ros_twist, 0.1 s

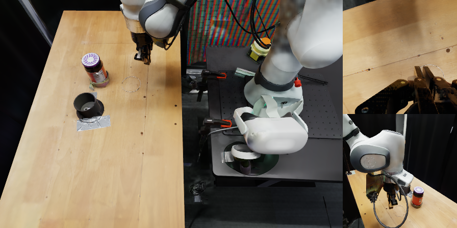R 451 -50 123, -4 0 -100, 22 98 -1, 9. Camera 326 498 761, 3 -46 -89, -100 -8 1

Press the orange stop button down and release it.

twist: {linear: {x: -0.106, y: -0.079, z: 0.002}, angular: {x: 0.03, y: 0.05, z: -0.12}}
gripper: {position: 0.009}
